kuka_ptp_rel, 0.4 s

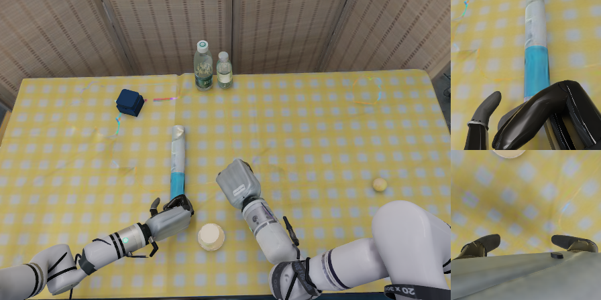R joints 80 -89 6 -105 -12 69 -74, 422 -43 119, 4 -5 -100, 77 64 0, 63, tips -16 88 130, -25 140 137, -30 87 92, -42 91 72, -59 88 68. L joints -47 -91 2 -70 109 51 74, 409 143 63, 67 18 -72, 5 -98 -19, 62, tips 8 84 129, 24 135 140, 32 81 94, 39 80 74, 53 87 60. Camera 204 -10 872, 40 1 -92, -1 -100 -1

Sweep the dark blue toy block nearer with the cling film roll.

R: PTP_REL {A1 -1.38, A2 1.55, A3 1.02, A4 -1.73, A5 1.78, A6 1.20, A7 1.18}
R: GRIP(70.2)
L: PTP_REL {A1 -0.15, A2 -0.27, A3 0.12, A4 0.79, A5 0.39, A6 0.27, A7 -0.23}
L: GRIP(64.3)
